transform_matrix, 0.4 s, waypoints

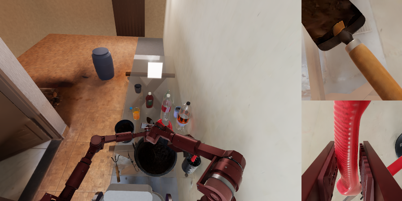R 278 -342 373, -26 -77 -58, 24 54 -81, 16. L 679 -94 37, 59 -14 -79, -18 -98 4, 89. Camera -41 -58 1160, 68 -1 -73, 2 -100 3
right matrix: -0.937 0.236 -0.258 0.278 0.347 0.537 -0.769 -0.342 -0.043 -0.810 -0.585 0.373; gripper: 0.016
left matrix: 0.786 -0.179 0.591 0.679 -0.121 -0.983 -0.137 -0.094 0.606 0.036 -0.795 0.037; gripper: 0.089

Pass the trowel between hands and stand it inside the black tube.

right matrix: -0.936 0.244 -0.255 0.280 0.349 0.536 -0.769 -0.343 -0.051 -0.808 -0.587 0.374; gripper: 0.008
left matrix: 0.784 -0.180 0.594 0.688 -0.121 -0.983 -0.138 -0.093 0.609 0.036 -0.793 0.017; gripper: 0.090
